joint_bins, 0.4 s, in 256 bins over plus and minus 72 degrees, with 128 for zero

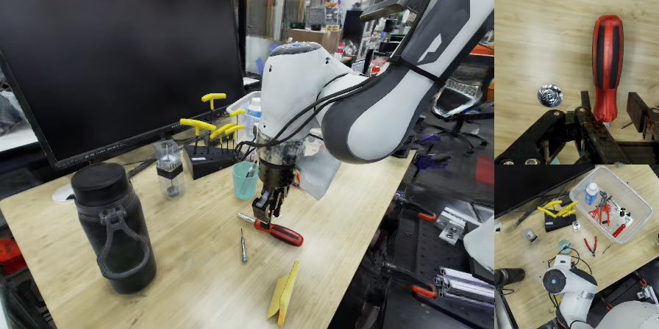R joints 15 16 10 -139 -7 155 28, 445 218 47, 1 -1 -100, -3 100 -1, 42. Camera 293 569 434, 44 -71 -55, -83 -55 5

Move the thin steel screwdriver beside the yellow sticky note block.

136 134 123 141 129 121 184 121
